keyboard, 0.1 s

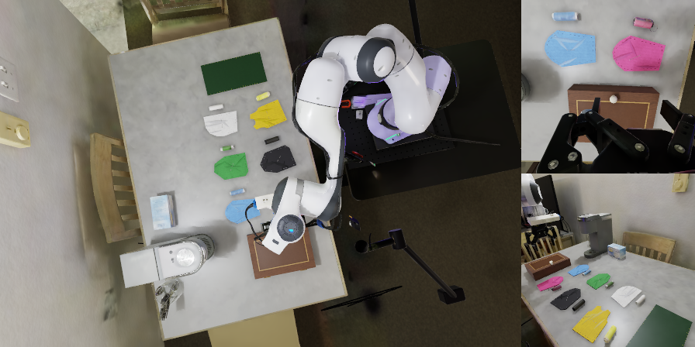R 76 1227 -49, 0 100 0, 98 0 19, 88. Camera 1414, 0 99 10, 100 0 0

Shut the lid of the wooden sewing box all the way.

-
